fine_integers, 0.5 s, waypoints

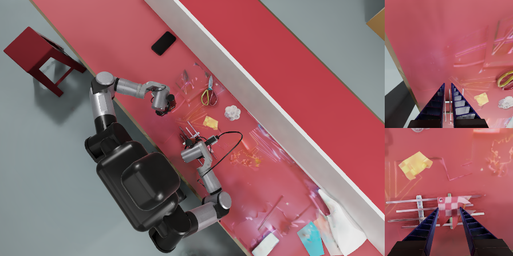R 324 -30 64, 32 -1 -95, -4 -100 0, 53. L 277 271 103, 0 0 -100, 100 -2 0, 17. Camera 211 -63 1498, 9 12 -99, 80 -60 0
32378,-2995,6369,30950,-676,5018,5318,27737,27093,10287,-22363,-21992,-30,1738

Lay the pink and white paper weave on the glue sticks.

30724,-2073,3444,31015,-415,4990,4807,27729,27076,10284,-22353,-21997,-12,1812
